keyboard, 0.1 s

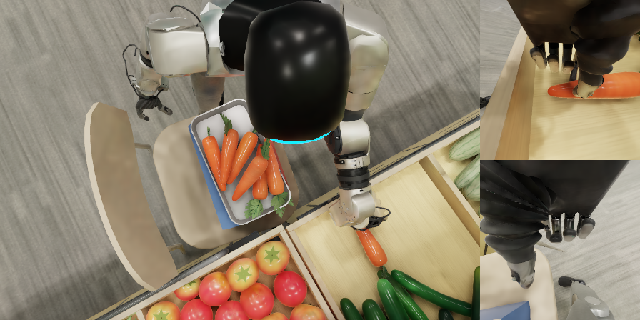R -233 1014 256, 57 78 -24, 82 -57 9, 72, tips -17 -65 142, -16 -158 135, 5 -90 98, 16 -93 90, 31 -98 80. L 296 909 -57, -16 87 -47, 87 35 36, 17, tips -12 93 134, -14 123 131, -3 95 93, 11 100 86, 25 101 78. Camera 1159, 0 99 11, 100 0 0

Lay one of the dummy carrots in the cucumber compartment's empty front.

L> d2 w1 z9 thumb -1 -2 1 index 0 1 0
